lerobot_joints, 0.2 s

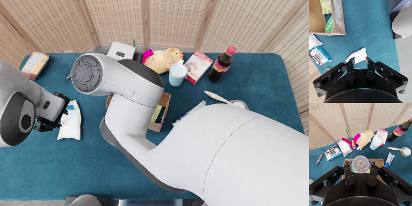R joints 6 -1 36 -130 -37 138 39, 470 76 269, 45 -14 -88, -29 -96 1, 52. L joints 4 -31 10 -162 7 132 70, 330 328 216, 0 -1 -100, -96 29 -1, 38. Camera 157 -7 858, 36 1 -93, 4 -100 1
{"right_j1.pos": 5.6, "right_j2.pos": -0.6, "right_j3.pos": 35.5, "right_j4.pos": -129.8, "right_j5.pos": -36.8, "right_j6.pos": 138.5, "right_j7.pos": 38.8, "right_grip.pos": 62, "left_j1.pos": 3.8, "left_j2.pos": -31.2, "left_j3.pos": 10.3, "left_j4.pos": -162.4, "left_j5.pos": 6.6, "left_j6.pos": 131.6, "left_j7.pos": 70.1, "left_grip.pos": 45}

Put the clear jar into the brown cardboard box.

{"right_j1.pos": 5.7, "right_j2.pos": 1.4, "right_j3.pos": 35.3, "right_j4.pos": -131.5, "right_j5.pos": -40.6, "right_j6.pos": 141.5, "right_j7.pos": 42.0, "right_grip.pos": 15, "left_j1.pos": 3.8, "left_j2.pos": -31.2, "left_j3.pos": 10.3, "left_j4.pos": -162.4, "left_j5.pos": 6.6, "left_j6.pos": 131.6, "left_j7.pos": 70.1, "left_grip.pos": 45}
